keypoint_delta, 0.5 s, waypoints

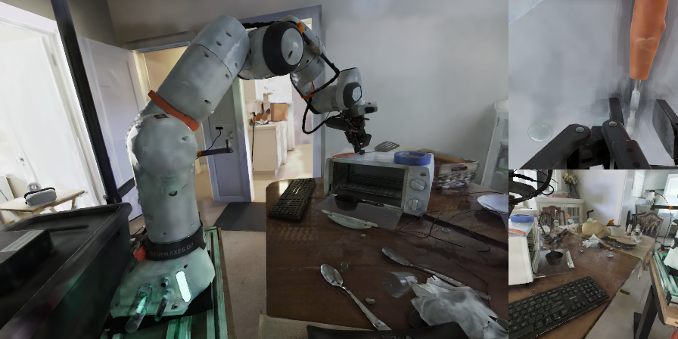R 450 214 904, 24 96 15, -24 -9 97, 30. Camera 431, -2 27 96, 100 9 0

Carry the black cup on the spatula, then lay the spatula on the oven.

R437405431460506470460512480
